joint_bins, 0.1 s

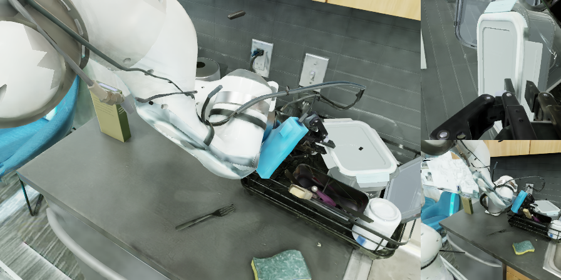R joints 3 13 -22 -123 -110 148 45, 628 -280 183, 52 -73 -44, -25 36 -90, 20. Camera 14 -340 695, 64 38 -66, 51 -86 0

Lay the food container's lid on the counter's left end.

128 128 128 128 128 128 128 0
